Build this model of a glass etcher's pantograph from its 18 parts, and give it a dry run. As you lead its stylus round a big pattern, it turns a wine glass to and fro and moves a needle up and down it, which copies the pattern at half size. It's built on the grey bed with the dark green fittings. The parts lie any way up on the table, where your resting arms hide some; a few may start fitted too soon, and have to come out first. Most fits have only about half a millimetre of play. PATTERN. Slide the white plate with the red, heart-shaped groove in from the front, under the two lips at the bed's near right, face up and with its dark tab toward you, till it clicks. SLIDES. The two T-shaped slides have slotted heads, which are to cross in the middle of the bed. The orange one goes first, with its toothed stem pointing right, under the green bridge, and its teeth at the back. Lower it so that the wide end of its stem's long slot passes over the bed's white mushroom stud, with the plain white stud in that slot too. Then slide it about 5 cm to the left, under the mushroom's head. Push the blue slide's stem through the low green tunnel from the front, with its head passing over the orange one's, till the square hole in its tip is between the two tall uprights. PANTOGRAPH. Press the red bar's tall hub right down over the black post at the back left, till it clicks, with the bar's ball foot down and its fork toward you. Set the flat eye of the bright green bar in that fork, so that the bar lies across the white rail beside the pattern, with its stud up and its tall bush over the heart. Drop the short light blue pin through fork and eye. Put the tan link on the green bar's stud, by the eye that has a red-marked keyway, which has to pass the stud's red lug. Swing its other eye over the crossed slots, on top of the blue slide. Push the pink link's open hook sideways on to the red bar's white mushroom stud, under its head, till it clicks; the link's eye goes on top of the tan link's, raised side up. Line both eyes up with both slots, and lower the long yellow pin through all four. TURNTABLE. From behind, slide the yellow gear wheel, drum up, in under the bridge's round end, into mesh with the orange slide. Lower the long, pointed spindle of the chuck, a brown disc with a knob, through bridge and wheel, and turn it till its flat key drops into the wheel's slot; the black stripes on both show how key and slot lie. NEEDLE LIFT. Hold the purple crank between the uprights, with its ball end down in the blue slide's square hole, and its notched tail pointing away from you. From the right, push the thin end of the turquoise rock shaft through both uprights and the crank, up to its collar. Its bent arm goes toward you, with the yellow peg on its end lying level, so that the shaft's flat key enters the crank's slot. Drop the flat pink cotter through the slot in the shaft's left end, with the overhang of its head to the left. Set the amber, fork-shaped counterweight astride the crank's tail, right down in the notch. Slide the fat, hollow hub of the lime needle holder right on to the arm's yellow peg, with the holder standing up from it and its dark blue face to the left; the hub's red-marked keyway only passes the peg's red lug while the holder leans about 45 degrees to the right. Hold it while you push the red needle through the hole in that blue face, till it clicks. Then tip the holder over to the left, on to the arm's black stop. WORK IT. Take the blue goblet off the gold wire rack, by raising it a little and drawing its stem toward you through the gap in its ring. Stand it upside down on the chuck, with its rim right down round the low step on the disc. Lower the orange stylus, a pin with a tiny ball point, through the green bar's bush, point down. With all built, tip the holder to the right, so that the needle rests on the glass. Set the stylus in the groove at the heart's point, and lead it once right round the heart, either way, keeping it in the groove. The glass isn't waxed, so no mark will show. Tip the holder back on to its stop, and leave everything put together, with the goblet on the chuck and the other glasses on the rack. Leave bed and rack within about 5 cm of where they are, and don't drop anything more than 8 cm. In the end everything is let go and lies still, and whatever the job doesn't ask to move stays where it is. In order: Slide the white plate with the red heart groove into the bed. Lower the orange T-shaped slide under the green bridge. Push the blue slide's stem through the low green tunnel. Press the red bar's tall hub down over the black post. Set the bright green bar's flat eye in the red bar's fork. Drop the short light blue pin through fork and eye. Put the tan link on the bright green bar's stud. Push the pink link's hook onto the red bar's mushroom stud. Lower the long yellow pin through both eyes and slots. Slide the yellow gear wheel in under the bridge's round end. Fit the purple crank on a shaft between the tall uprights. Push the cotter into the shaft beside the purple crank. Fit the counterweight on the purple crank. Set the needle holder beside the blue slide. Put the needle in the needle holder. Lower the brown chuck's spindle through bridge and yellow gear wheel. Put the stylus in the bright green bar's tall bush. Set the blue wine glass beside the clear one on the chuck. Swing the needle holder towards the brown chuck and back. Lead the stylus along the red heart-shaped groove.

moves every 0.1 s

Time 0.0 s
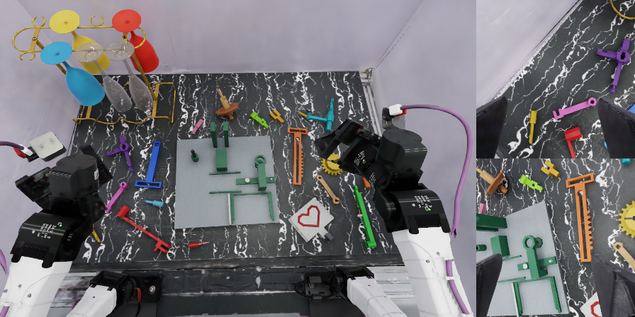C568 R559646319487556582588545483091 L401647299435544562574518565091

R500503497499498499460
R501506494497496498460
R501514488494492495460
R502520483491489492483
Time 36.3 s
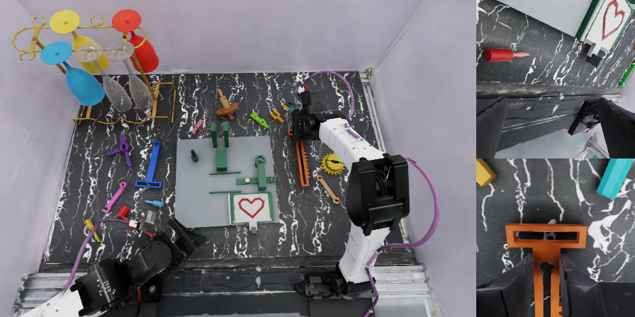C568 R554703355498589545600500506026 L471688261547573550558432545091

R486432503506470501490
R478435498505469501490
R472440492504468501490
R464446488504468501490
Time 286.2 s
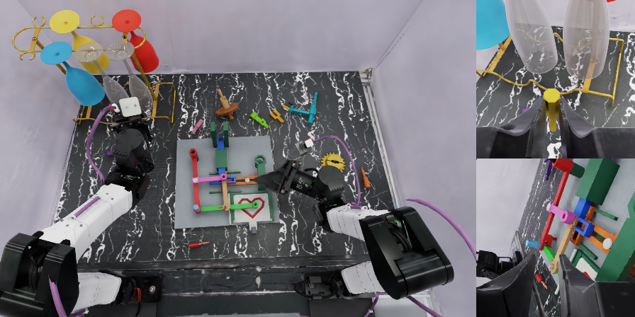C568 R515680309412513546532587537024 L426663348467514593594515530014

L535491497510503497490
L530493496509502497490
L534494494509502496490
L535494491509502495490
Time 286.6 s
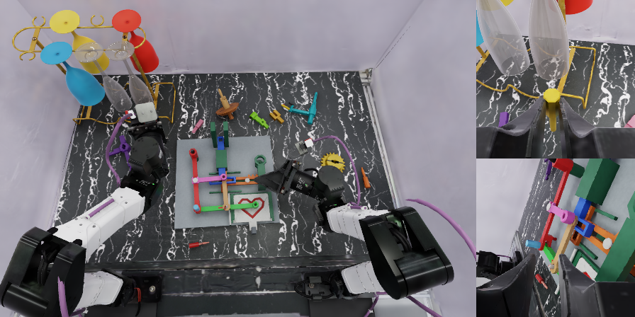C568 R515680309412513546532587537024 L437661347472507596596511527014

L530495491508502495490
L533497489508503494490
L533498487507502494490
L529500488506502495490
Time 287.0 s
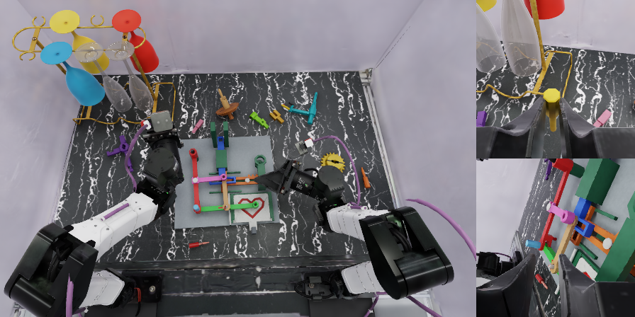C568 R515680309412513546532587537024 L449660343477500597597505523014

L532502485505503495490
L531503483504503494490
L528504484503503495490
L531506481503504495490
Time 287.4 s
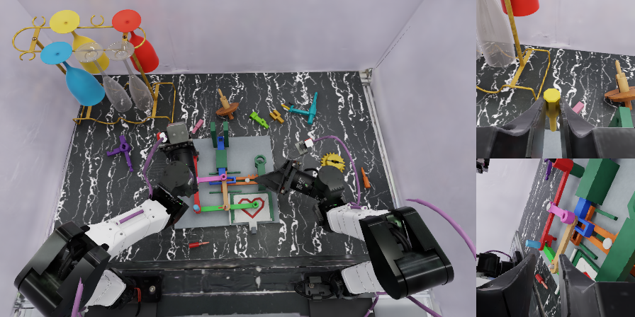C568 R515680309412513546532587537024 L460660338482497598598500518014

L530509480502503496490
L526510481501503496490
L528511479501503497490
L527511477500503497490
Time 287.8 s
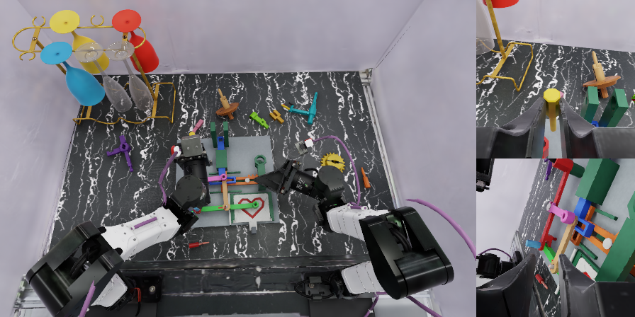C568 R515680309412513546532587537024 L470662332486495599599496514014

L524511479500503497490
L525513476499504498490
L525514475499504499490
L521514478498503499490
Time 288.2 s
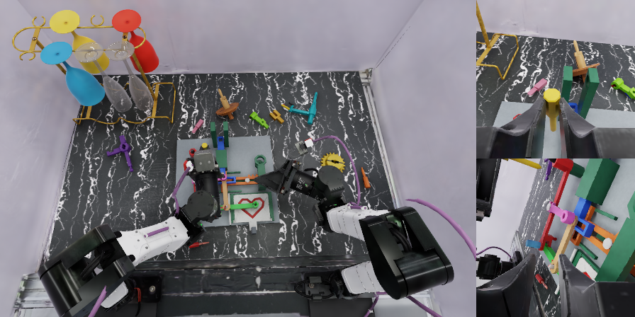C568 R515680309412513546532587537024 L479664324491495599599494509014

L521515476498503500490
L517515478497503501490
L513513482498502501490
L512513484498502502490
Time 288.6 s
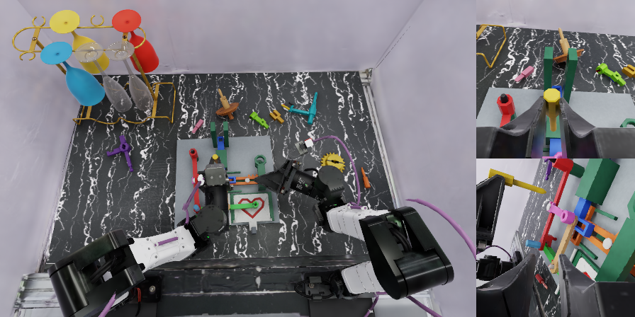C568 R515680309412513546532587537024 L486667317495496600600494505014

L509513486498501502490
L507512488498501503490
L506511491498501503490
L504511494498501503490
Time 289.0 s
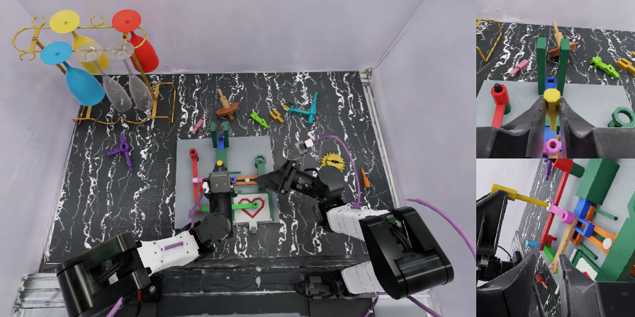C568 R515680309412513546532587537024 L488668314496496600600493504014

L503513497497501504490
L502515498497501505490
L502516500497501506490
L502515500497501505490
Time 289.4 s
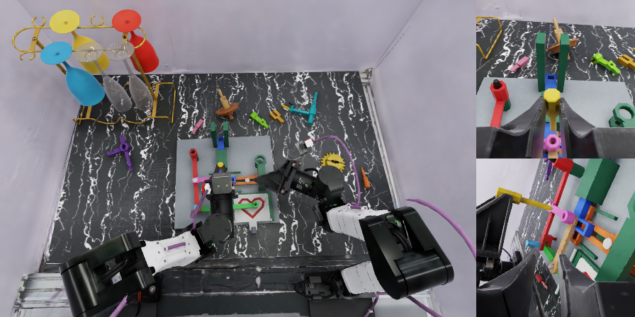C568 R515680309412513546532587537024 L489671313496497600600495504014

L502515500497501505490
L502514500497501505490
L502512500497501505490
L502511500498501504490
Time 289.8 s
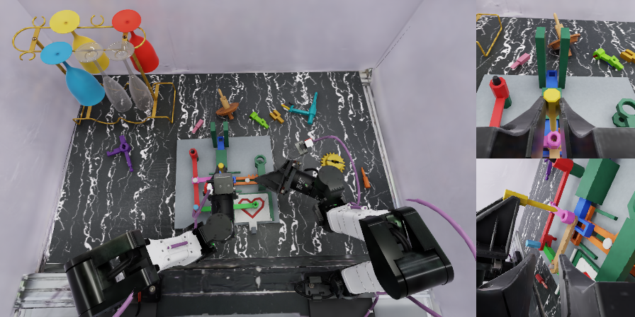C568 R515680309412513546532587537024 L489672313496498600600497504014

L502509500498501504490
L502508500498501503490
L502506500498501503490
L502505500498501503490
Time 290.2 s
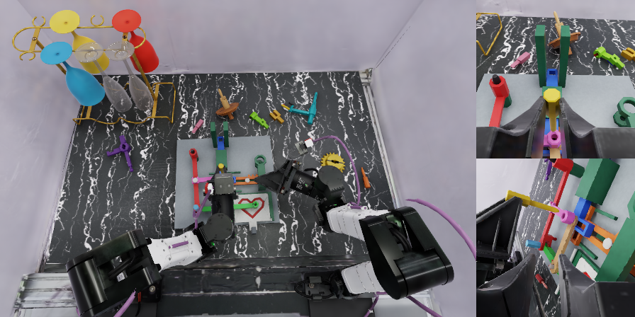C568 R515680309412513546532587537024 L489673313496498600600498504014

L502505500498501503490
L502505500498501503490
L502503500
L502501500
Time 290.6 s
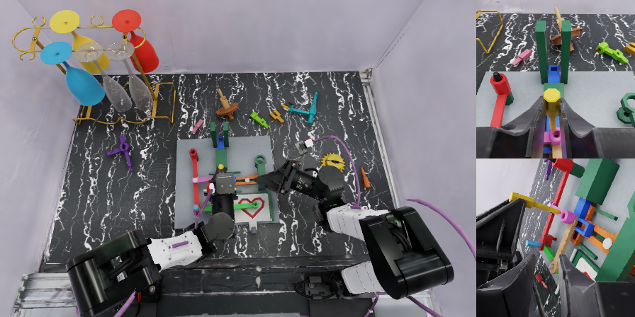C568 R515680309412513546532587537024 L489675313496500600600501504014

hold
L502498500
L502497500
L502497500
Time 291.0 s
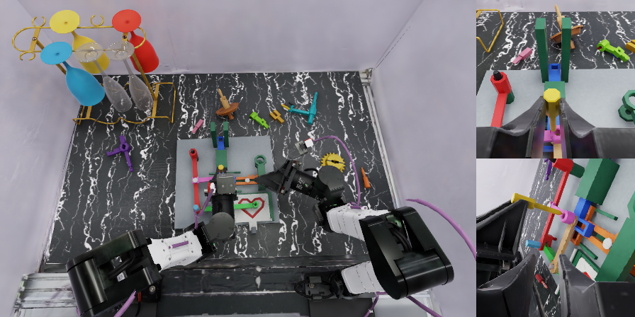C568 R515680309412513546532587537024 L489675313496501600600502504014

L502497500
L502497501
L501497501
L501497501
L500497501
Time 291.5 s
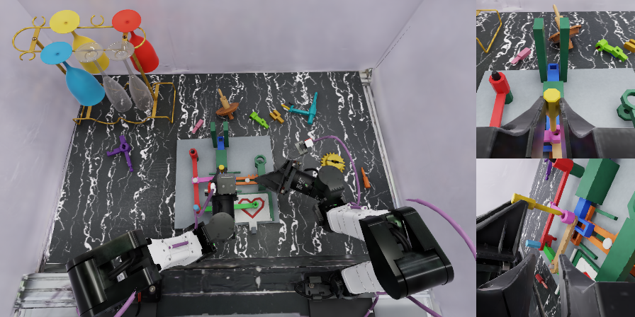C568 R515680309412513546532587537024 L489675313497501600600502503014

L500497501
L500498500
L501498500
L501499499
L501500499
L502501498
L502502498500500500490
L502503499
L501504499
L501506499500500501490
L501507499
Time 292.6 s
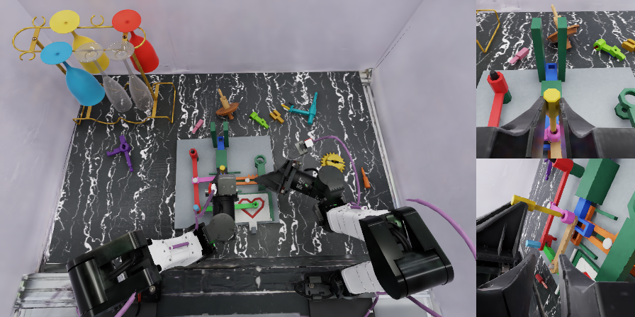C568 R515680309412513546532587537024 L490675313498501600600501502014

L501508499
L501508499499500502490
L500508499
L501508499
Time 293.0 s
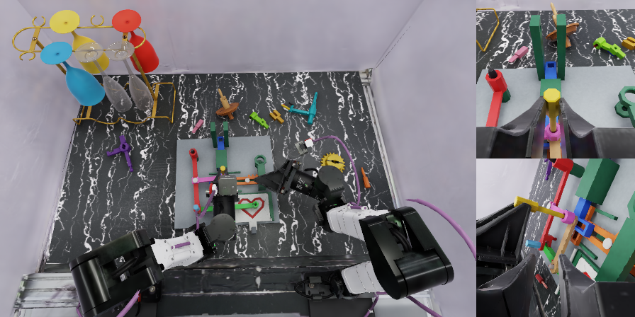C568 R515680309412513546532587537024 L490676313498501600600502502014

L501509499499500503490
L501510499499500503490
L501508499
L500506499
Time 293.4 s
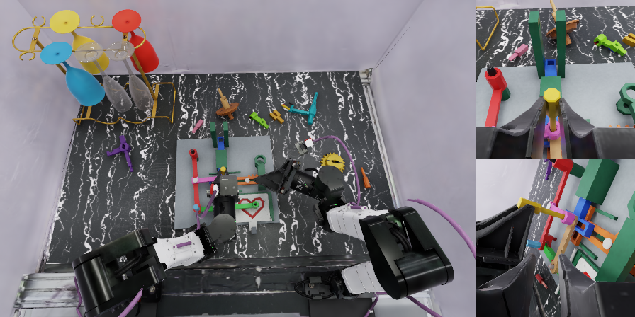C568 R515680309412513546532587537024 L490678312498501600600503502014

L500505500
L500504500
L500504500
L500502500
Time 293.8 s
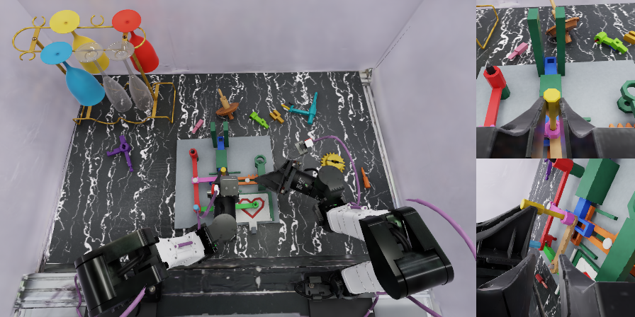C568 R515680309412513546532587537024 L490679312498502600600504502014

hold
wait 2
L499500500
L499501499
L499502499501499499490
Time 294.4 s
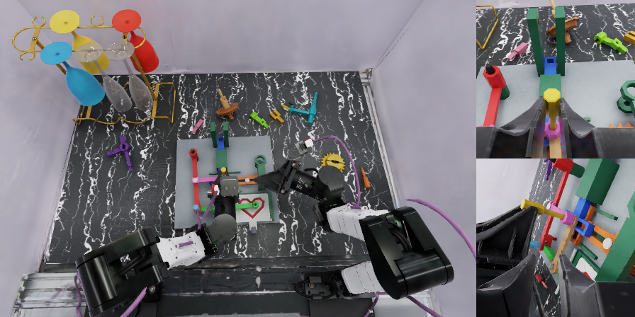C568 R515680309412513546532587537024 L491679312498502600600504502014

L498503499
L498504499501499498490
L497503499
L497503498
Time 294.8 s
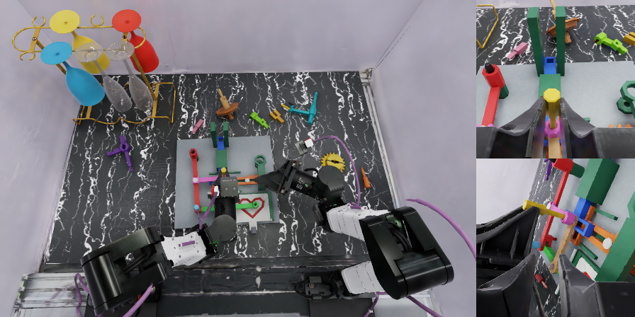C568 R515680309412513546532587537024 L491680312497501600600503503014

L497504498501500498490
L497505498
L497506498500500498490
L497507497
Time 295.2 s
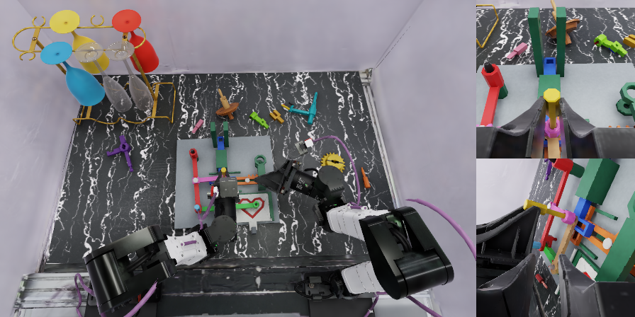C568 R515680309412513546532587537024 L491680313497500600600501503014

L497507497
L497509497
L497509497
L497510497
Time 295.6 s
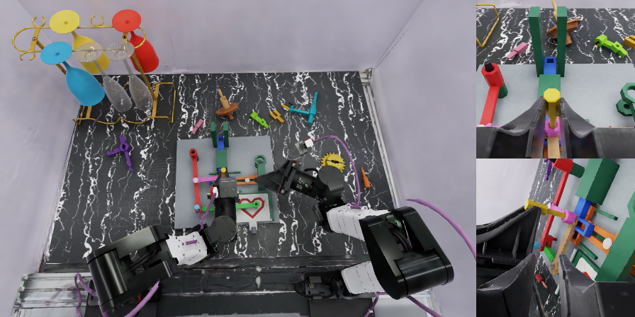C568 R515680309412513546532587537024 L490680313496499600600500504014

L497511497
L498512496
L498513496
L498514496
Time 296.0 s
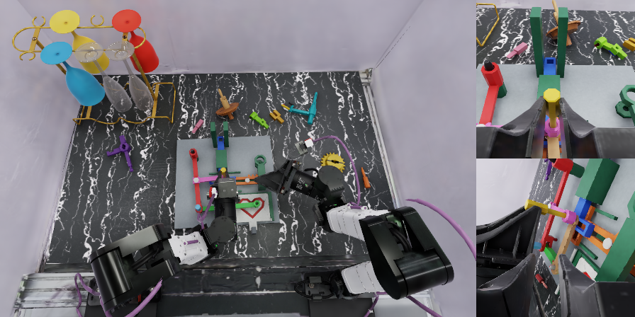C568 R515680309412513546532587537024 L490680313496498600600498504014

L498514496498502502490
L498514496498502503490
L498514496498502503490
L498514496498502503490
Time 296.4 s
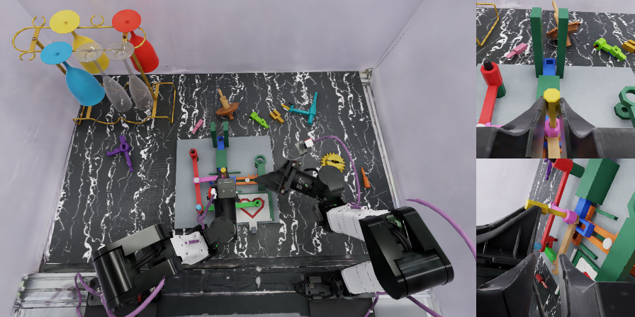C568 R515680309412513546532587537024 L490680313495498600600497505014

L498514496497502504490
L498514496497502504490
L498514496497502504490
L498514497497502504490
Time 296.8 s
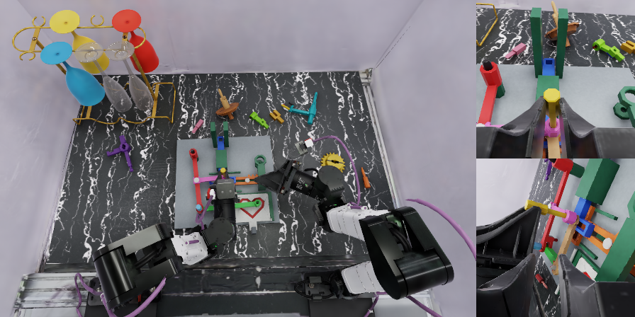C568 R515680309412513546532587537024 L490680313496497600600496504014

L498513497497501504490
L498513497497501504490
L498513498497501505490
L498513498497501505490
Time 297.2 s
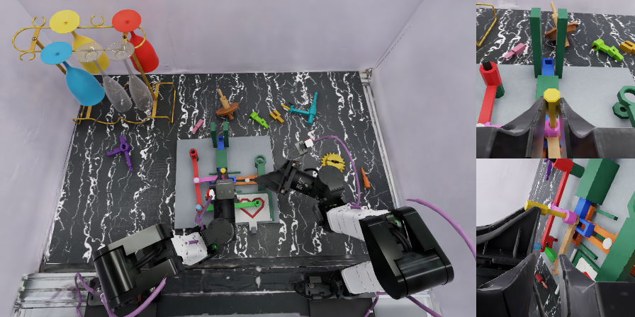C568 R515680309412513546532587537024 L490680312497497600600495503014

L498513498497500505490
L498513498497500505490
L498513498497500505490
L498513498497500505490
L499513498497500505490
L498512498497500505490
L499511498497500505490
L499511498497500505490
L499510498497500505490
L499509499497500505490
L499508499496500505490
L499507499496500505490
L499507499496501505490
L500506499496500505490
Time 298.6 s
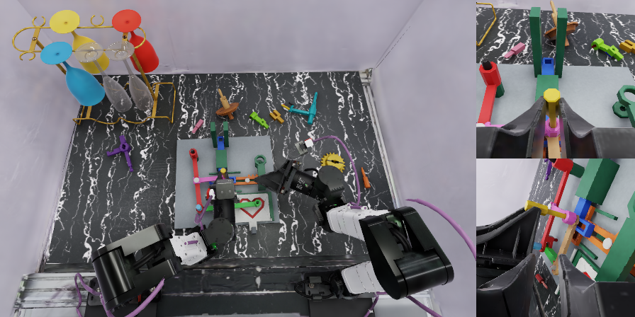C568 R515680309412513546532587537024 L490680312497497600600496503014

L500505499497500505490
L500505500497500505490
L500504500497500505490
L500503500497500506490
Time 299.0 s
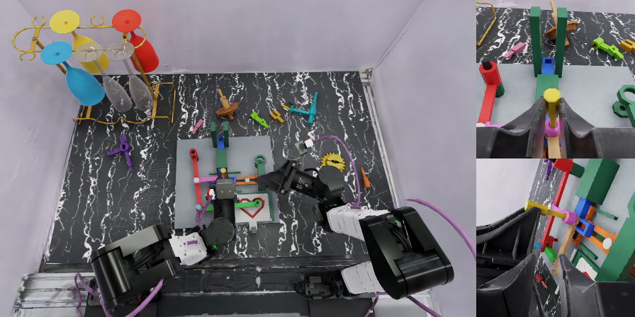C568 R515680309412513546532587537024 L490680312497498600600496503014

L500503500497500506490
L500503500497500505490
L499502500497500505490
L499501500498499504490
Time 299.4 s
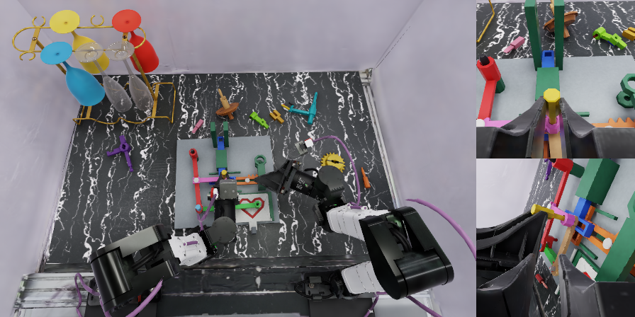C568 R515680309412513546532587537024 L491684312499502600600502501014

L498494502
L497489503502498497490
L498489503502498497490
L498489503502498497490
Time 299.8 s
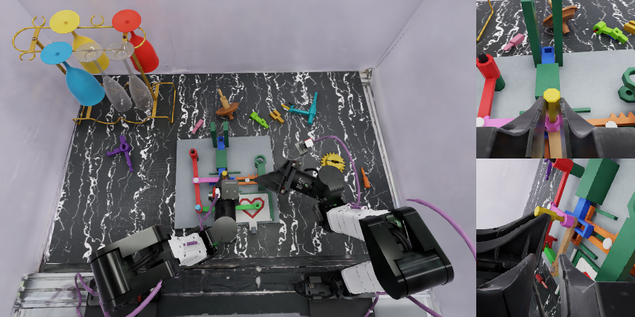C568 R515680309412513546532587536024 L491684311500503600600504500014

L498489503502498497490
L498490502502498497490
L499491502502499497490
L500493501502499497490
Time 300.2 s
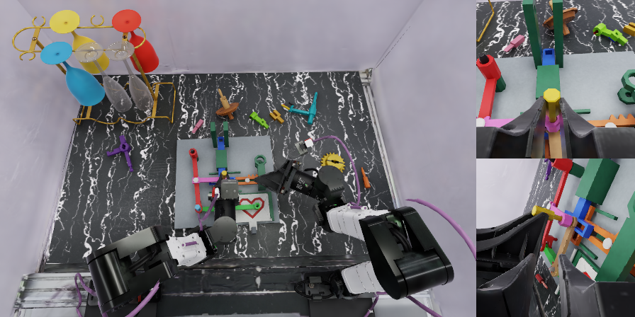C568 R515680309412513546532587536024 L491683311499503600600503501014

L500493501502499497490
L500493501502499498490
L500494501
L501495501
L501496501
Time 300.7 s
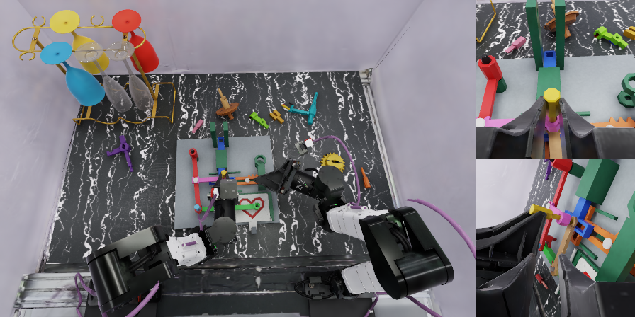C568 R515680309412513546532587536024 L490682312498501600600502502014

L502497501
L502498501
L502498501
L502498501
